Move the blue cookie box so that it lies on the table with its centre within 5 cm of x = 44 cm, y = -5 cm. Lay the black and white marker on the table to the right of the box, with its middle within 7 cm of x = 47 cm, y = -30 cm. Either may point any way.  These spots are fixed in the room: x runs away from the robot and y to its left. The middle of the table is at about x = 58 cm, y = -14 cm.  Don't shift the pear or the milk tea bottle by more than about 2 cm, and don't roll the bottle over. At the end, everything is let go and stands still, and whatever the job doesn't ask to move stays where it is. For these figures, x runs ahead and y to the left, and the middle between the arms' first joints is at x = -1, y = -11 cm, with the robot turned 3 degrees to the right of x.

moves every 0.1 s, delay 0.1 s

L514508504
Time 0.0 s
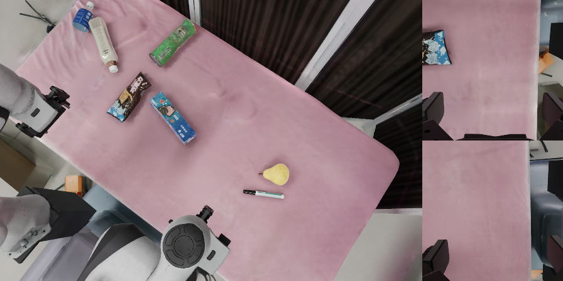C578 R484721239499600501439501421085e414638143 L387721315500600502438502421085e316638220

L528516508500502500500
L550529513499503500500
L568540516498504501500
L579549519497505501500
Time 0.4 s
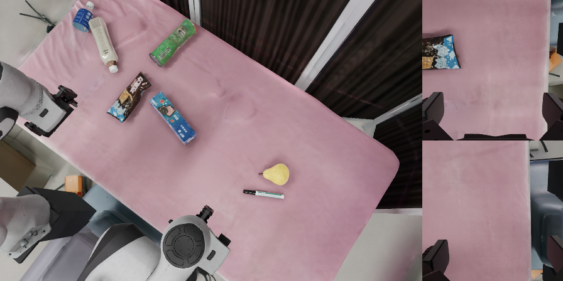C578 R484721239499600501439501421085e414638143 L394724317501600505436504423085e319635225

L585553521496506502500
L585557523495506501500
L585558524495506501500
L583560524495506501500
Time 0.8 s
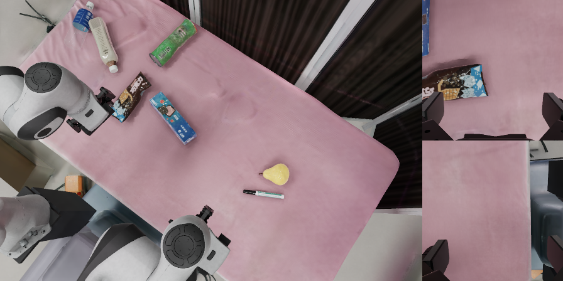C578 R484721239499600501439501421085e414638143 L416737322501600504430504428085e335630243

L582562524496506501500
L579565524497506501500
L577567525498506501500
L569567523498505501500
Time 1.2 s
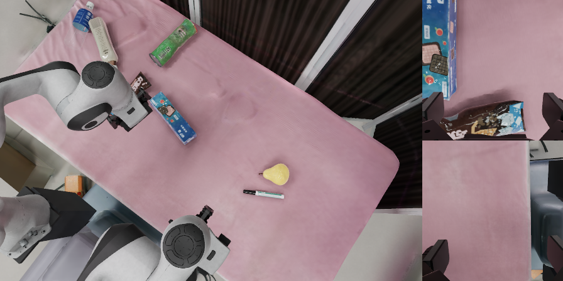C578 R484721239499600501439501421085e414638143 L438753327501600501425502433085e355633263

L562566521499504501500
L551559518499503501500
L544552516
L534539513
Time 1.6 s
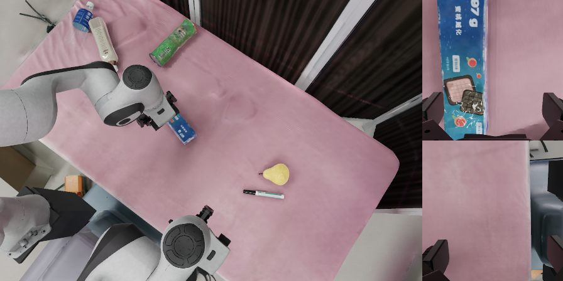C578 R484721239499600501439501421085e414638143 L454770332501600500422500437085e370643278

L526530512
L517519509
L511511508
L506507506
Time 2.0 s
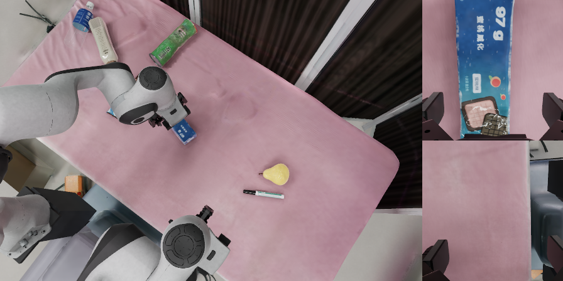C578 R484721239499600502439501421085e414638143 L460778333501600498422500438085e377649283

L504505505
L503505504
L502506503
L502506502
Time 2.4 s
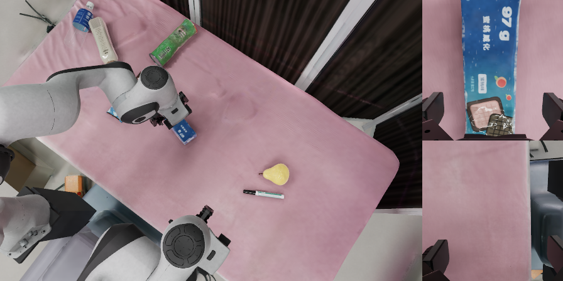C578 R484721239499600502439501421085e414638143 L461778334501600499422500437085e378650284

L502505502
L501503501
hold
hold
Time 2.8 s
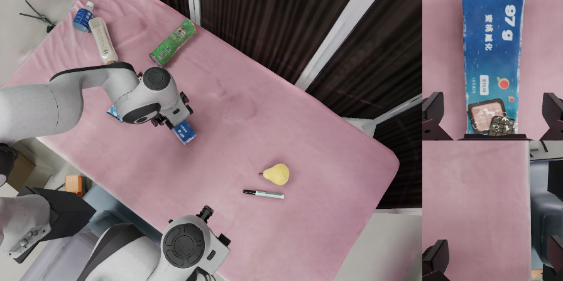C578 R484721239499600502439501421085e414638143 L462780335500600500422500437085e379651284

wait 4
L498510501
L497521502500499501500
L497530502
L498535501
L500531500
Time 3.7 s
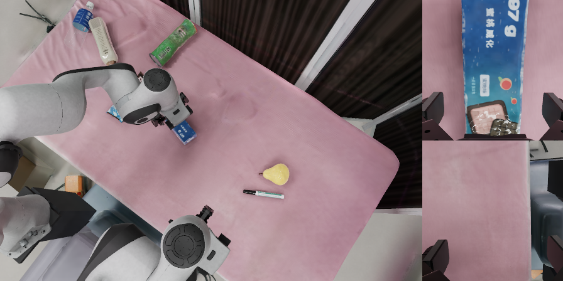C578 R484721239499600502439501421085e414638143 L461784335500600500423500437085e380653286

L501525500
L502515501
L503507502
L502502502500500500460
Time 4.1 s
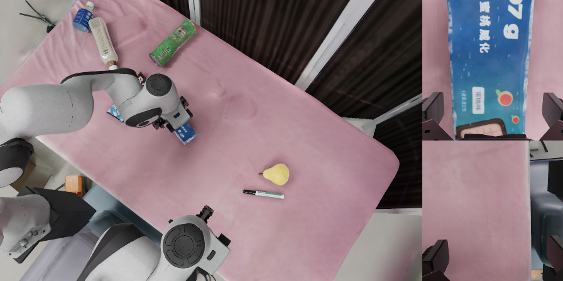C578 R484721239499600502439501421085e414638143 L460792335499600499423499437085e383656288

L502500502500500500460
L501500501500500500460
L501501501500500500460
L500501500500500500460
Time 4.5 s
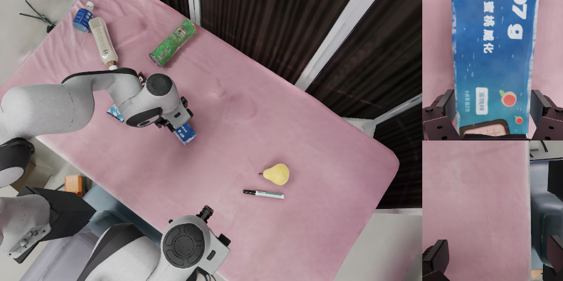C578 R484721239499600502439501421085e414638143 L461792335500600500423499437059e383656288

L500501500500500500460
L500503500500500500460
L500503500500500500460
L500503500500500500460
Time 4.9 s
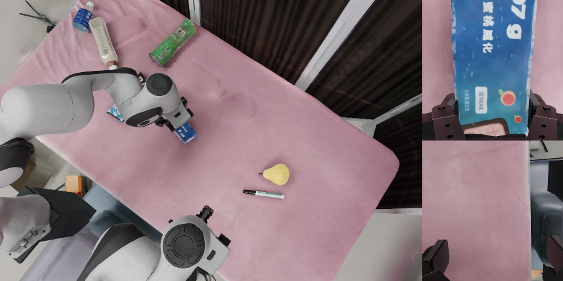C578 R484721239499600502439501421085e414638143 L461791336500600500423500437049e383656288

L500503500
L500502500
L500502500
L500502500
L500502500
L500502500
L500502500
L500502500
L500502500
L500502500
L499489499
L499475499
L493464491
L486453483
L472452466
L459455451
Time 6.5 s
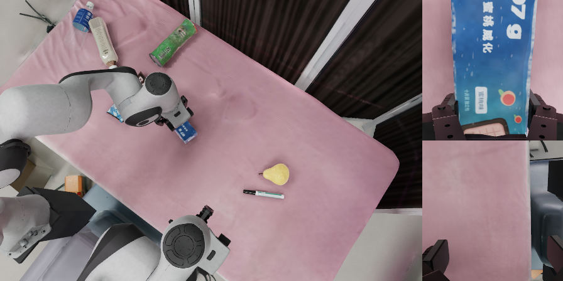C578 R484721239499600502439501421085e414638143 L461788335501600501423501437049e381654286

L448466439
L443475433
L446489437
L450500443
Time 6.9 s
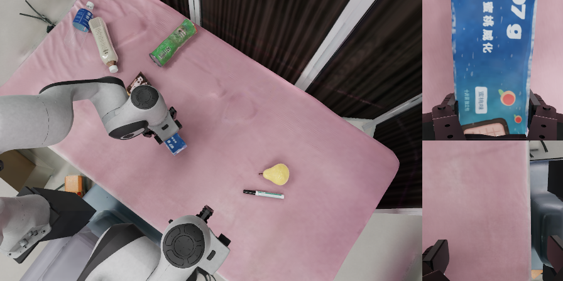C578 R484721239499600502439501421085e414638143 L451783322499600501422499437049e374645279

L461509458
L472515471
L483512483
L490509491
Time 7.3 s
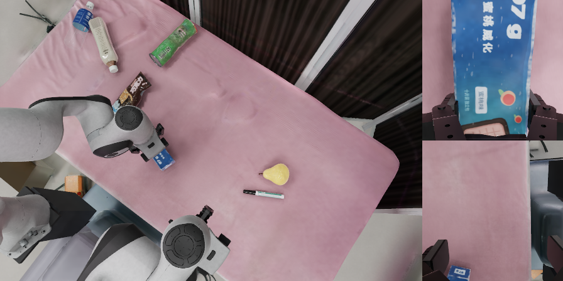C578 R484721239499600502439501421085e414638143 L441789310499600500422499437049e372642275

L494505496
L496502499
L496499499
L496499499
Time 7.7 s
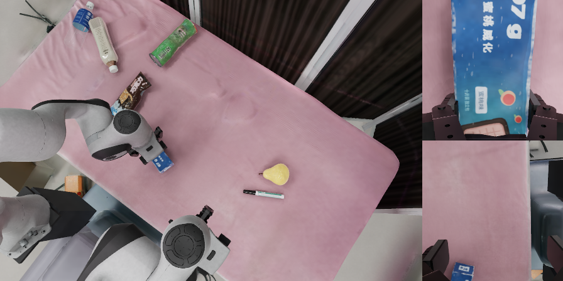C578 R484721239499600502439501421085e414638143 L440791309499600499423499437049e373643275

L496499499
L496498499
L496498499
L496498499
L496498499
L496498499
L496498499
L496498499
L496498499
L496498499
L496498499
R511508505500498500500 L496498499500500500536
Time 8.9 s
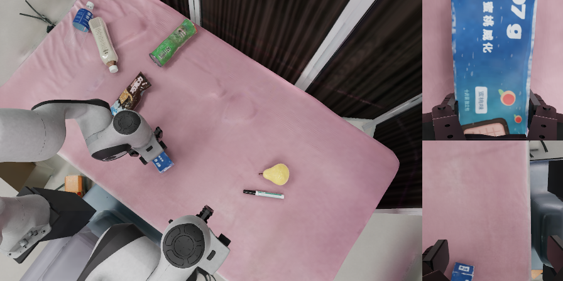C578 R484721239499600502439501421085e414638143 L440792309500600500423500437049e373643275

R522515510500496500500 L496498499500500500536
R540529518500492500500 L496498499500500500536
R555540523498489500500 L496497499500500500528
R565549528497485501500 L497481499500500500519
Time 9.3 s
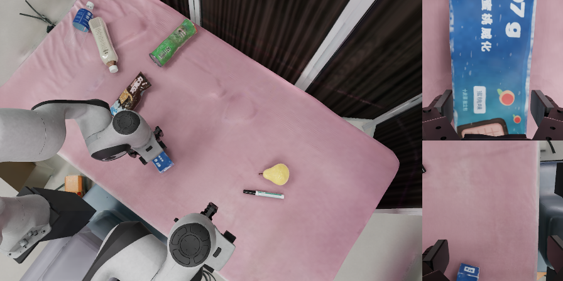C578 R489724241501600504442504419085e418636147 L440792309500600500423500437070e373643275

R569554531496483501500 L498466499500500500511
R571557533495481501500 L496444499
R571558533495481500500 L491427497
R569560534496480500500 L474421494
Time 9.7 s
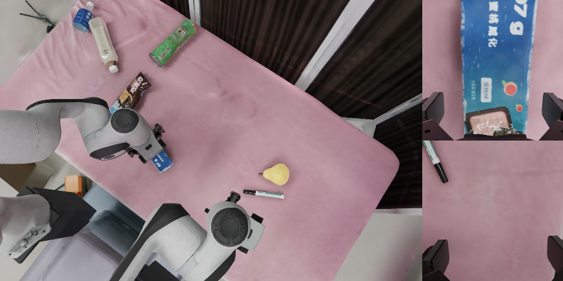C578 R507737248500600504455503411085e432630164 L441785310500600501423501436085e369640272

R568561534496480500500 L458422492
R564563533497481500500 L444435490
R560564533497482500500 L436448489
R553563529498485501500 L439462488
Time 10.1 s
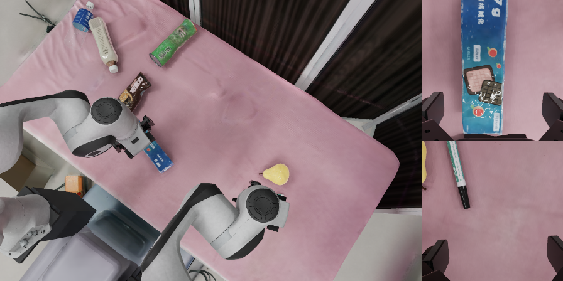C578 R525753256501600501473501404085e449632184 L433766311500600501424501436085e355632260

R548560526498487501500 L445472488
R540553521499490501500 L457479488
R535546519500493500500 L467484489
R526535516500496500500 L478488490
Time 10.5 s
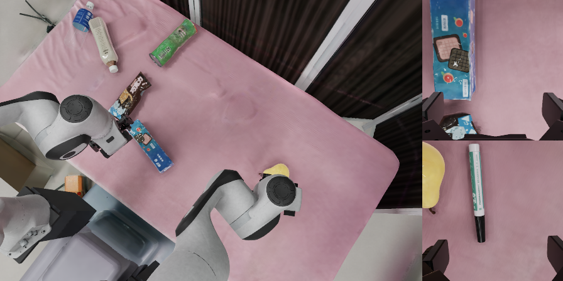C578 R537768261501600499485499401085e461639199 L419758310500600502424501436085e342630250

R520527513 L486491492497502500500
R513518511 L491493493497501500500
R508512509 L493494493497501500500
R506508507 L494495494497501500500
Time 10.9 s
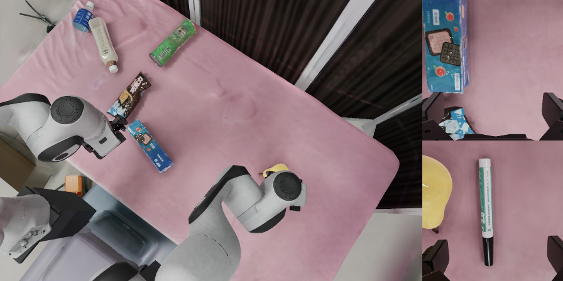C578 R542775264501600498487498401085e467643205 L416757309500600502423502436085e339629246

R504506505 L494495494497501500500
R503506504 L495495495
R503506504 L497496497
R503506504 L498498498
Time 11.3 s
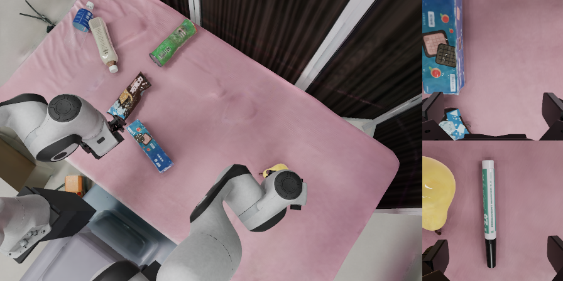C578 R542775264501600499487499401085e467644206 L415756308500600500423500436085e338630245

R503505503 L500499498
R502503502
hold
hold
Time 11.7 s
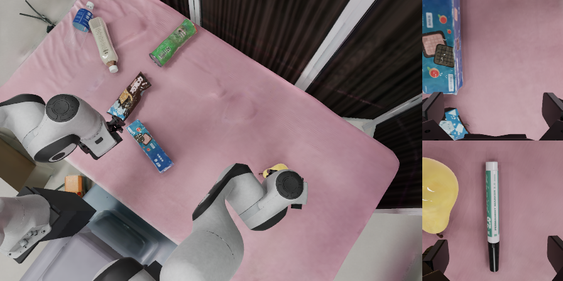C578 R543777265500600499488499401085e468645207 L414756307500600500423500436085e337630244

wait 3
R499499499
R499499499
R499499499
R499499499
R499499499
R500514499500500500461
R501529500501501500461
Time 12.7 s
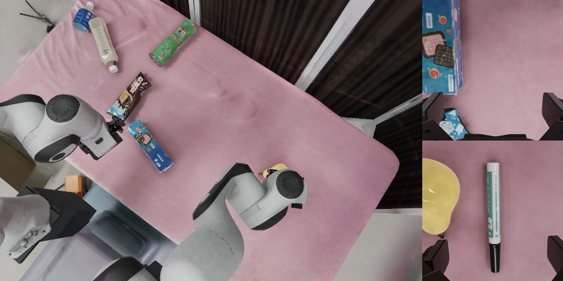C578 R543777266501600499488499401083e469645207 L414756307500600500423500437085e337630244

R501542500501501500464
R501551499500501500473
R501547499500500500481
R501539500500500500490
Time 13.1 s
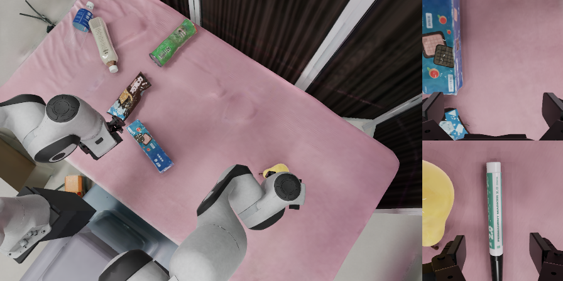C578 R543786265500600500486500401051e472649210 L414756307500600500423500437085e337630244

R502524502
R503511503
R504503504
R504501504
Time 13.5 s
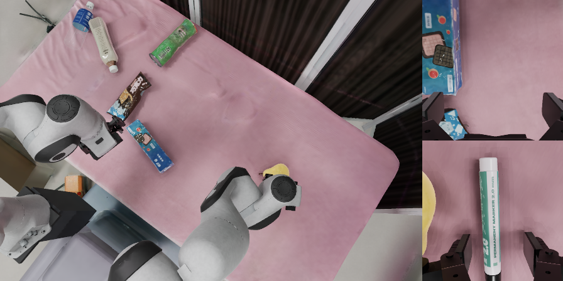C578 R543794265500600500486500401046e475652213 L414756307500600500423500436085e337630244

R503501503
R502502503
R501502502500500500460
R501503501500500500460
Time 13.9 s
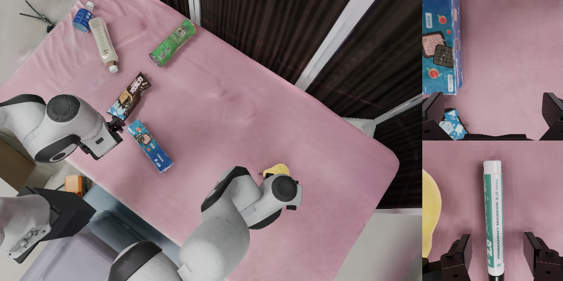C578 R543794265500600501486501401044e475653213 L415756307500600500423500436085e337630245

R501503501499500500460
R501502500499500500466
R501501500500500500474
R500500500500500500483
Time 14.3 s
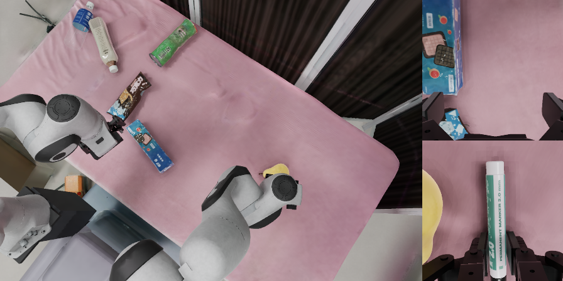C578 R544794266500600500486501401016e475653214 L415756307500600500423500436085e337630245

R499500499500500500485
R499500499500500500485
R499500499500500500485
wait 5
R495486501
R490473502
R470465509
R449459513
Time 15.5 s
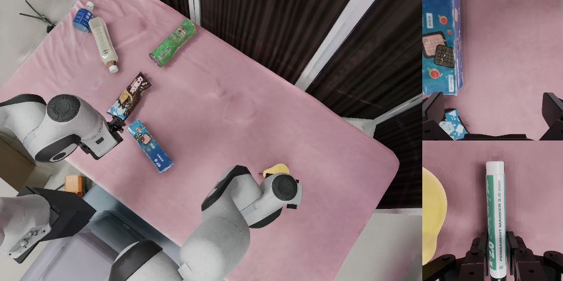C578 R543793267501600501487501401015e474652213 L415756307500600500423500436085e337630245

R428465516
R415472516
R412482514
R414488511
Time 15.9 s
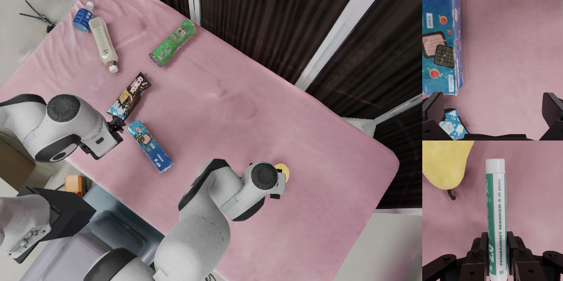C578 R526786275500600502488502401014e466646212 L415756307500600500423500436085e337630245

R421496510
R427502510
R444511506
R459517503
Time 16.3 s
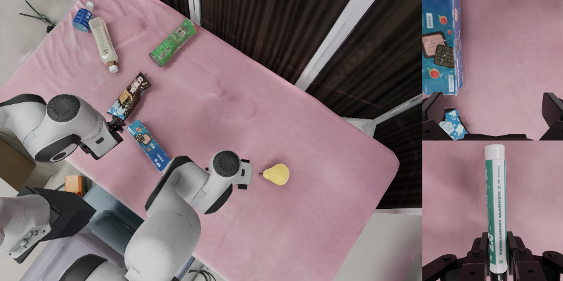C578 R502787281499600501488501401014e458643212 L415756307500600500423500436085e337630245

R479517498
R493517496
R500514496
R501511497
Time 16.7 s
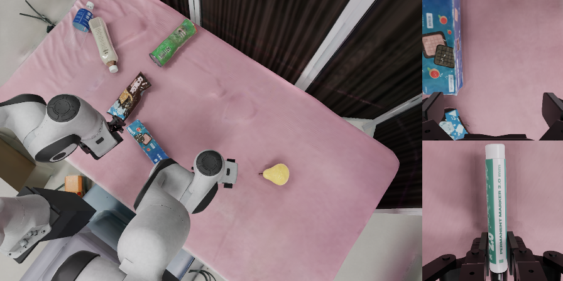C578 R494792282499600501488501401014e456644214 L415756307500600500423500436085e337630245

R501507498
R501503499
hold
hold
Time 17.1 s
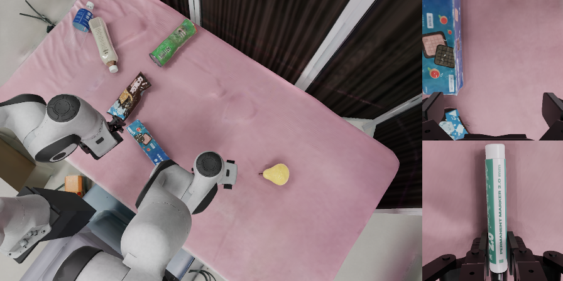C578 R494794281499600501488500401014e457645216 L415756307500600500423500436085e337630245

hold
hold
hold
hold
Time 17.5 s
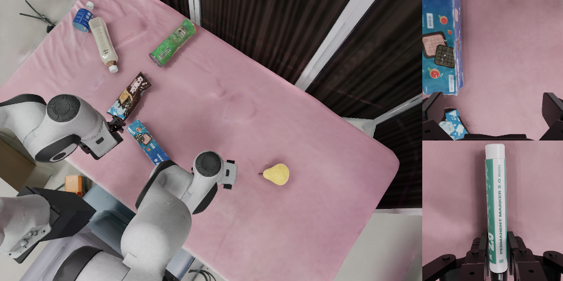C578 R494794281500600501487501401014e457645216 L415756307500600500423500436085e337630245

hold
hold
R500499499500500500531
R500499499500500500531
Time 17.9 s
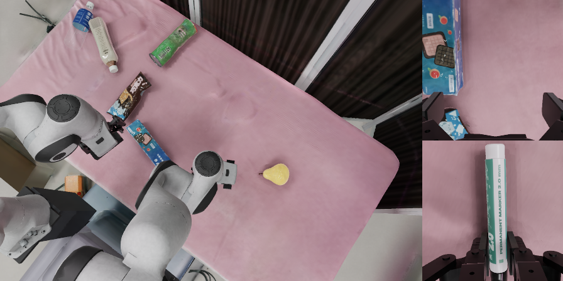C578 R494794281500600501486501401014e457645216 L415756307500600500423500436085e337630245

R500499499500500500531
R500499499500500500523
R499483499500499500515
R499467499500499500507
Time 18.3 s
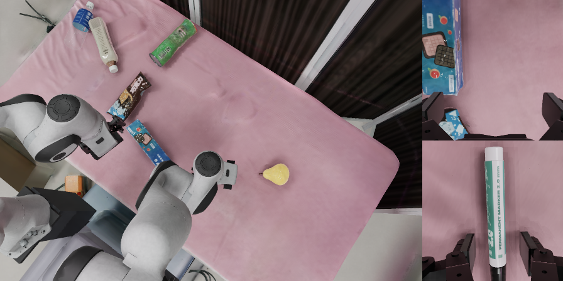C578 R494794281500600501486501401042e457645215 L415756307500600500423500436085e337630245

R497444497
R494427492
R486423481498500501539
R478426470498500501539
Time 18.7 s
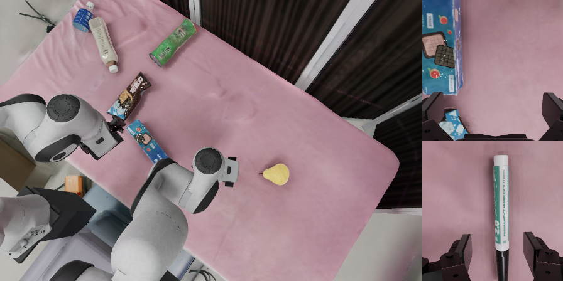C578 R495782283501600501487502401047e453640208 L415756307500600500423500436085e337630245

R473442462498500501537
R471456459499500501528
R475471463499500501520
R479480469498500501512
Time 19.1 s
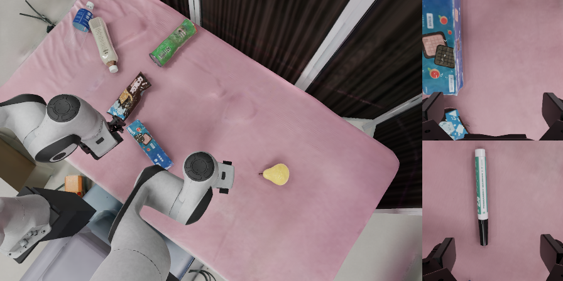C578 R490765275502600502487502401077e446633192 L415756307500600500423500436085e337630245

R486488478
R491492486
R494495492
R495496494
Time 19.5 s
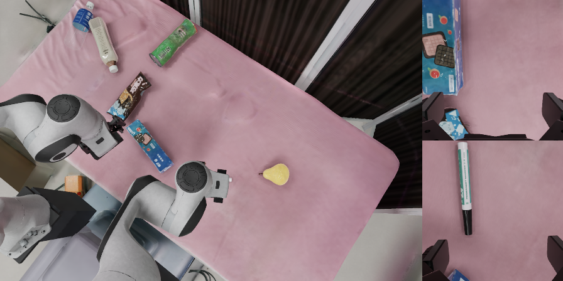C578 R487762270502600502487502401085e443631185 L415756307500600500423500436085e337630245

R496496495
R496496495
R497495496
R498496498
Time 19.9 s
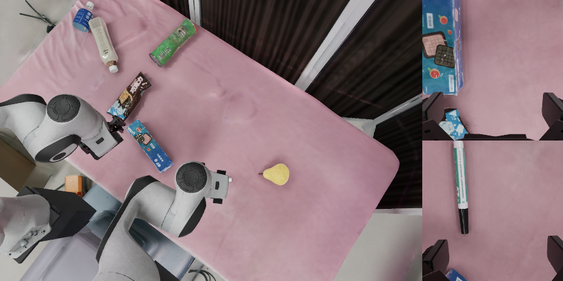C578 R486762269501600500487500401085e442631184 L415756307500600500423500436085e337630245

R499497499
hold
hold
hold
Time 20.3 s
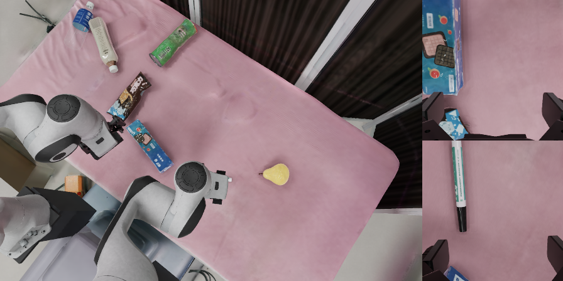C578 R486761269501600500487500401085e442630183 L415756307500600500423500436085e337630245

hold
hold
hold
hold
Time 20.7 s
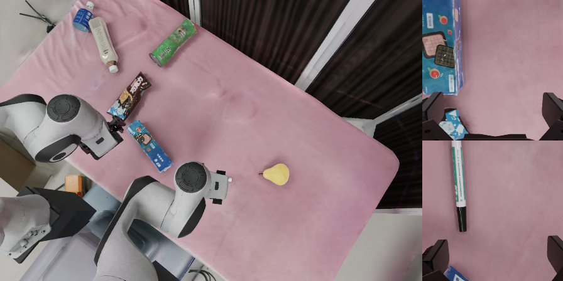C578 R486761269501600500487500401085e442630183 L415756307500600500423500436085e337630245

hold
hold
hold
hold
